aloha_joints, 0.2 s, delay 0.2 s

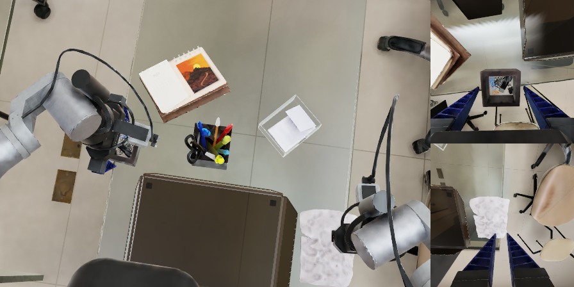R joints -27 -96 47 -119 -79 60 -58, 240 -390 103, 4 1 -100, 9 -100 0, 25. L joints -49 40 -46 -80 66 77 146, 391 131 34, -3 -26 -97, -99 12 0, 103. Camera 163 -99 1359, 19 2 -98, 14 -99 1
[-0.860, 0.691, -0.800, -1.396, 1.145, 1.340, 2.556, 1.00, -0.470, -1.673, 0.829, -2.073, -1.387, 1.041, -1.016, 0.24]

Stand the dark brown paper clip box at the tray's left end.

[-0.872, 0.696, -0.833, -1.382, 1.162, 1.310, 2.554, 0.61, -0.470, -1.673, 0.829, -2.073, -1.387, 1.041, -1.016, 0.25]
